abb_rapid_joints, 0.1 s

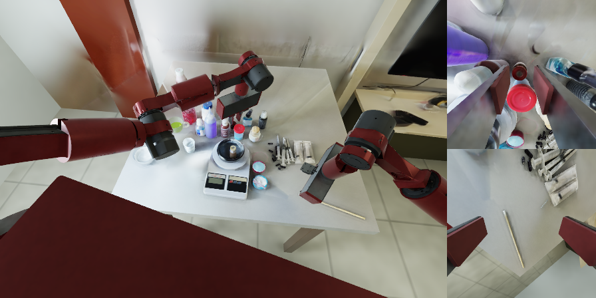R joints 166 -81 -155 -97 56 109 0, 482 -141 107, 34 0 -94, 90 -28 33, 92. L joints -140 -105 137 -49 -17 95 -94, 675 178 75, 11 13 -99, 77 -64 0, 29. Torso joints 568. Base. Head 20 54. Camera 93 23 711, 55 19 -81, 34 -94 1
T_ROB_R: MoveAbsJ [165.6,-80.5,-155.2,-96.8,56.4,109.1,0.5], vmax, fine, tool0;
T_ROB_R: g_MoveTo 91.8;
T_ROB_L: MoveAbsJ [-140.4,-105.1,137.0,-48.7,-17.2,95.3,-94.1], vmax, fine, tool0;
T_ROB_L: g_MoveTo 28.6;
Set_torso [568.3];
Set_base [0.0,0.0,0.0];
Set_head [19.5,54.4];

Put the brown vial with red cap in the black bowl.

T_ROB_R: g_MoveTo 91.6;
T_ROB_L: MoveAbsJ [-140.3,-105.1,137.0,-48.6,-17.1,95.1,-94.1], vmax, fine, tool0;
T_ROB_L: g_MoveTo 28.1;
Set_base [-0.1,0.0,0.0];
